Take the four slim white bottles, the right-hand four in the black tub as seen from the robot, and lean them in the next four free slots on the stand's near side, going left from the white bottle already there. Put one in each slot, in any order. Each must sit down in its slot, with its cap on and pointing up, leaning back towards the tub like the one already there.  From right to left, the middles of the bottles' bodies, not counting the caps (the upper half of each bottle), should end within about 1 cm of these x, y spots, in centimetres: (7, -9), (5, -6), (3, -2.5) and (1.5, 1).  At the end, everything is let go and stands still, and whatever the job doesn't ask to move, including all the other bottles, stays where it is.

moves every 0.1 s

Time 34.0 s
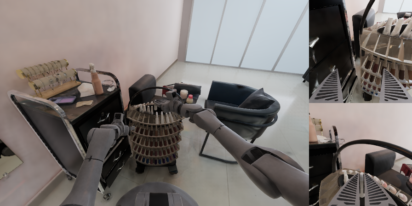C534 R501618436443530577580499560011e569587288 L449656409499564577600501500119e438599262 E500533

R499500493498502501500
R503507498
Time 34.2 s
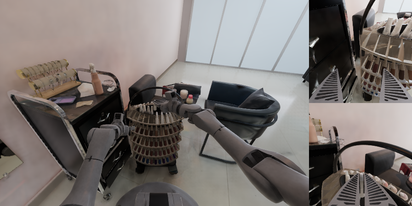C533 R500619435444530577581499559011e569588286 L449656409499564577600501500119e438599262 E500533

R503504499
R502500500
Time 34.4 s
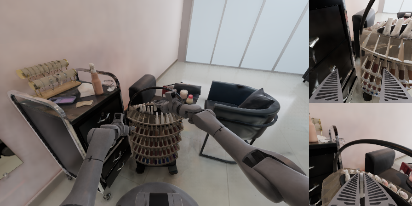C533 R500619435444531577581499559011e570588286 L449656409499564577600501500119e438599262 E500533

R502500500
hold
